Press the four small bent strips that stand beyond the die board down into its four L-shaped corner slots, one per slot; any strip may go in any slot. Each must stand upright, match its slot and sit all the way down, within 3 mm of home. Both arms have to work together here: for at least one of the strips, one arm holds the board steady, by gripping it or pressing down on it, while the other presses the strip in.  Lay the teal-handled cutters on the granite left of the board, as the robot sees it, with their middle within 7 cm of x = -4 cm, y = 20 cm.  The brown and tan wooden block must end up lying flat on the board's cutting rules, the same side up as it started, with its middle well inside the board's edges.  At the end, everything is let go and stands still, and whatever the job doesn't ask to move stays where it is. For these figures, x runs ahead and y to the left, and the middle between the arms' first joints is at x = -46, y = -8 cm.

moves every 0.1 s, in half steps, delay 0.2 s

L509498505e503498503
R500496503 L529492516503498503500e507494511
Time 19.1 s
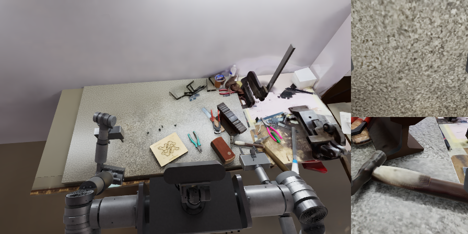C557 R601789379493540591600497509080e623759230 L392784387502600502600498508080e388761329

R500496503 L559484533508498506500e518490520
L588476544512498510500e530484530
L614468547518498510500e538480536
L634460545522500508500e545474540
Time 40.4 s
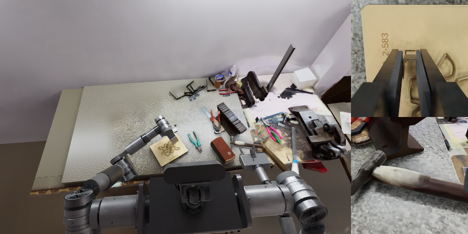C557 R601789379493540591600497509080e623759230 L483799401520597513553501415009e411751343

L500504503
L502502501
hold
hold
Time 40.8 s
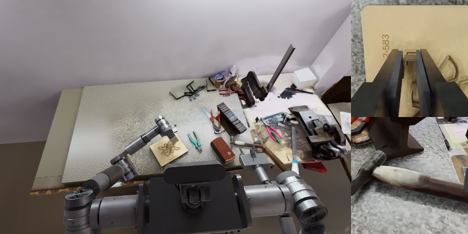C557 R601789379493540591600497509080e623759230 L483800402520597513553501415009e411752343

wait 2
L500504500501500498500
L501504498
L500504497
L501502498
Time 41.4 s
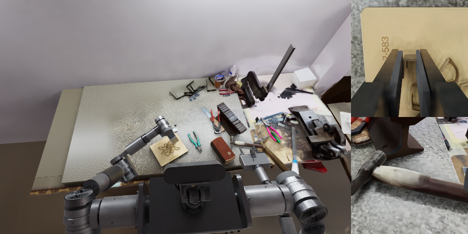C557 R601789379493540591600497509080e623759230 L483800402520597513553500415009e411752343

L501504498501502498500
L501504498
L500504497
hold
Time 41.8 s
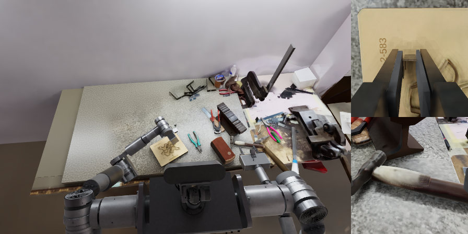C557 R601789379493540591600497509080e623759230 L484801402521597514552500415009e410752342

L500504500
L500504500500500497500
L498504499
L498504499
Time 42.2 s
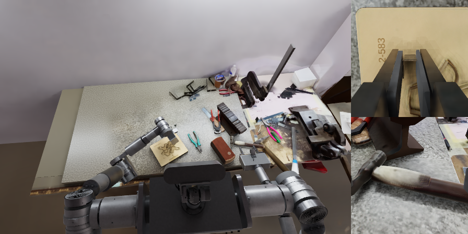C557 R601789379493540591600497509080e623759230 L484801402522597514552500415009e410753342

L500500500
L500500500
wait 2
L498502499
L496500499
hold
L497500500
L496502499500498500500
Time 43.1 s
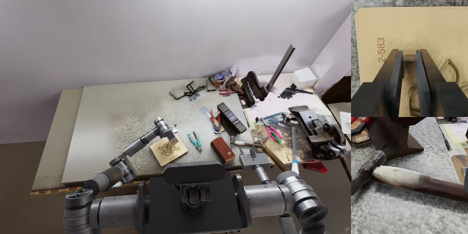C557 R601789379493540591600497509080e623759230 L484801401523596514552500414009e409753341

L496502499
hold
hold
L500502500
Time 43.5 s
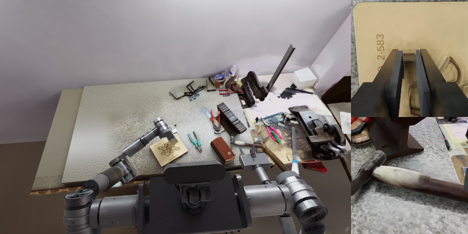C557 R601789379493540591600497509080e623759230 L483802401523596514552500415009e409754341

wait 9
L500500500500500500508
L500500500500500500508
hold
hold
hold
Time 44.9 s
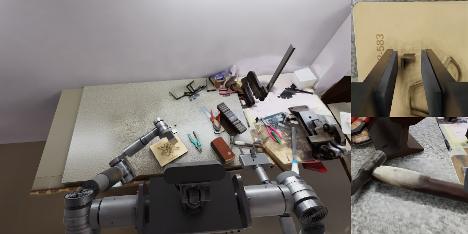C557 R601789379493540591600497509080e623759230 L483802401523596514552500415016e409754341

hold
L500492500
L500484500
L502482501
L500488500493500512484
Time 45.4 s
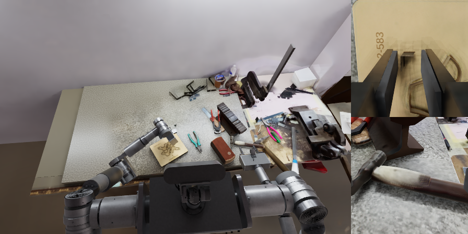C557 R601789379493540591600497509080e623759230 L482802401522597514552500415016e409753341

L498496499484500526484
L503494503484500529500
L503494503484500529500
L506500502490502515500
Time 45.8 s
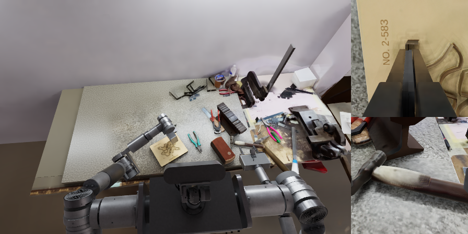C557 R601789379493540591600497509080e623759230 L480801401510599506553500415000e415748346

L507504504
L502510501
L500508500
L501506498
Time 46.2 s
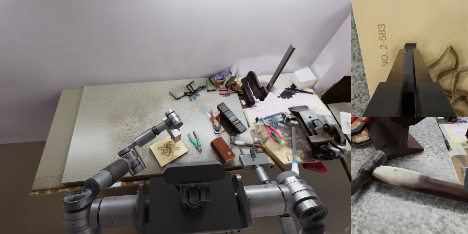C557 R601789379493540591600497509080e623759230 L482801401500600500553500415000e423741350

L500506500
L500506500
L500506500
L500506500
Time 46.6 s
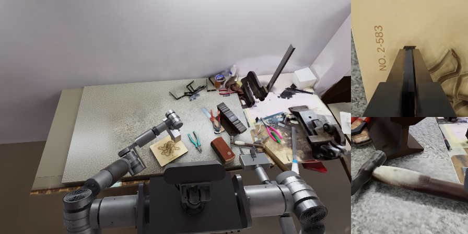C557 R601789379493540591600497509080e623759230 L482802401501600500552500415000e423741349

L500504500
L501502498
L500502500
L500504500
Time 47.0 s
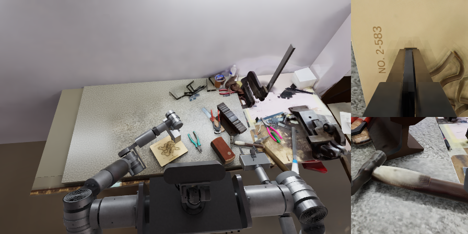C557 R601789379493540591600497509080e623759230 L482803401500600500552500415000e423741349

hold
L500502500
L500504500
hold
L498504499
L498504499
L500500500
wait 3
L500494500
L500486500
L504470529507484495536
L509460559510470490536
L512456567512468489520
L512454567513466490500
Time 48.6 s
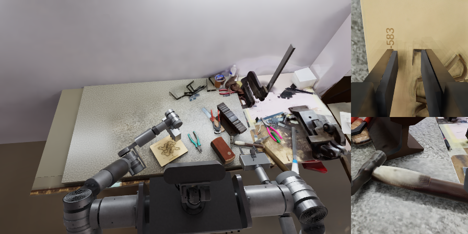C557 R601789379493540591600497509080e623759230 L482800404502600502559501419026e423740350

L508472538507482495500e496474517
L504490508e491484511
L500496503
hold
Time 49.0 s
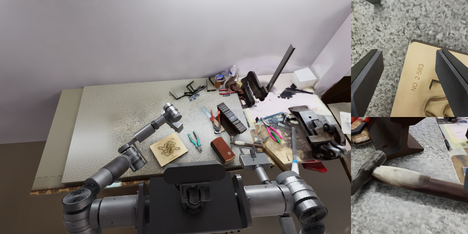C557 R601789379493540591600497509080e623759230 L485793414507599510572501431036e424736353

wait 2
L501502508503494500500e497500500
L506508531507480495500e495496503
L508514553512468492500e494492508
L505516566515462489500e491490508
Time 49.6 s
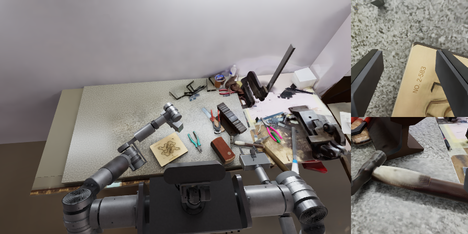C557 R601789379493540591600497509080e623759230 L485794417508599511576502435036e423735354

L503514559513466487500e492490506
L498508537508478494500e496492505
L497502516503492500500e500496503
hold
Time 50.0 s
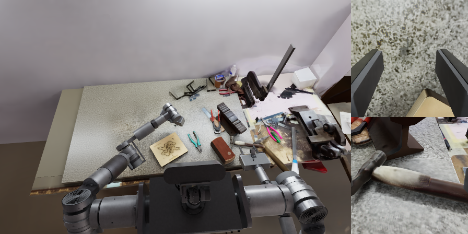C557 R601789379493540591600497509080e623759230 L487796428512597523590500456036e422733355

hold
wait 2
L504520501e504508495
L510556500e516518487
L512564495498498499500e517520486
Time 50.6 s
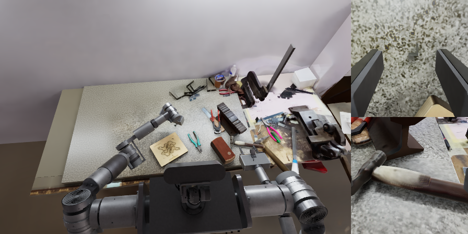C557 R601789379493540591600497509080e623759230 L485797430510596524591501458036e422733355

L506534492e508512491
L501508496
hold
hold
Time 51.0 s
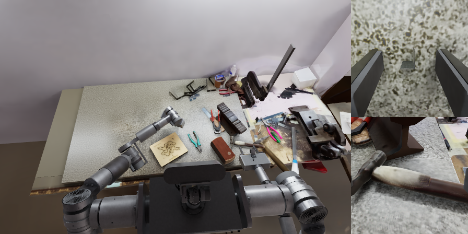C557 R601789379493540591600497509080e623759230 L487806430511596524591500459036e425735353

hold
L500502500500500500470
L500500500500500500470
L500500500500500500489
hold
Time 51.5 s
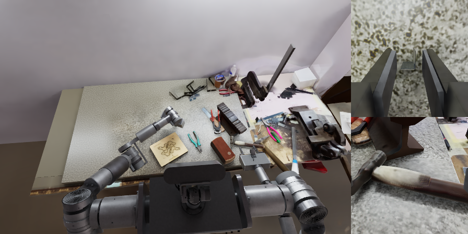C557 R601789379493540591600497509080e623759230 L487806430511596524591500459018e425735353

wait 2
L501488498
L500476500
L480462473501518498500
L462450445500534500500
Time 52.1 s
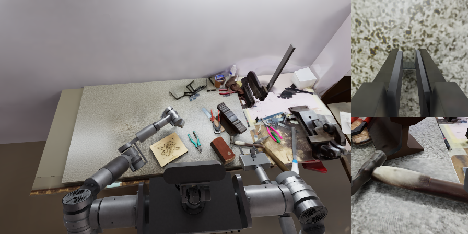C557 R601789379493540591600497509080e623759230 L487805430510597524591501458009e423735353

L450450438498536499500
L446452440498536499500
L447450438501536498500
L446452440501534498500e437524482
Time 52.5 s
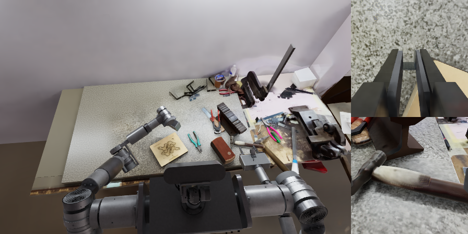C557 R601789379493540591600497509080e623759230 L481794419517597520578499438009e411739352

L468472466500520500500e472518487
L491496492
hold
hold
